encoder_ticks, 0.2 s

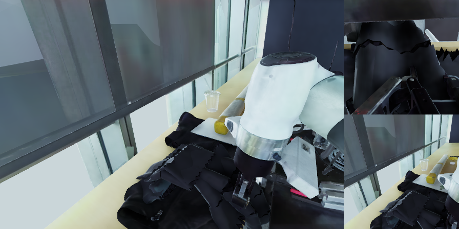R joints 44 24 -10 -146 -5 175 40, 394 257 63, 12 1 -99, -1 100 0, 33. Camera 341 578 444, 54 -73 -41, -82 -56 -9
2552,2316,1936,392,1992,4040,2498,33

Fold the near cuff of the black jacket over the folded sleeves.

2529,2273,1956,386,1997,3991,2484,0
